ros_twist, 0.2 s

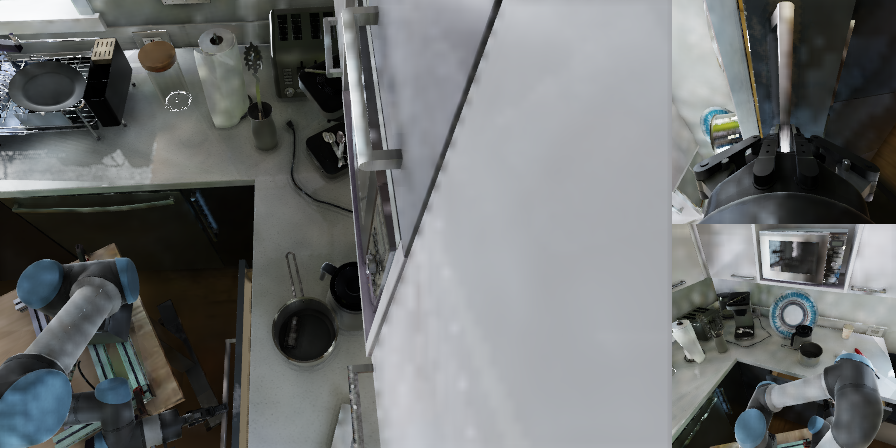R 378 -288 -74, 91 26 -33, -34 0 -94, 15. Camera 686 -410 1238, 3 45 -89, 100 -7 0

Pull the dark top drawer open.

twist: {linear: {x: -0.043, y: 0.001, z: 0.000}, angular: {x: 0.00, y: 0.00, z: 0.00}}
gripper: {position: 0.000}
